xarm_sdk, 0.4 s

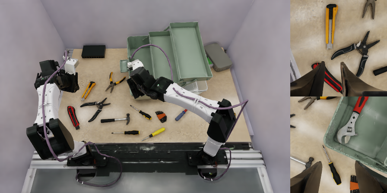R 308 37 211, 65 33 -68, 48 -87 3, 54. L 337 377 184, 61 -17 -77, -27 -96 0, 28. Camera -161 15 972, 48 -1 -88, -1 -100 0
right.set_servo_cartesian([308.5, 37.2, 210.9, 177.3, -46.8, 30.9])
right.set_gripper_position(497)
left.set_servo_cartesian([336.9, 377.1, 183.9, -179.8, -39.4, -15.6])
left.set_gripper_position(255)

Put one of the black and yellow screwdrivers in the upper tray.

right.set_servo_cartesian([259.6, 27.9, 154.3, 178.7, -43.6, 43.1])
right.set_gripper_position(509)
left.set_servo_cartesian([336.8, 377.1, 183.9, -179.8, -39.4, -15.6])
left.set_gripper_position(258)
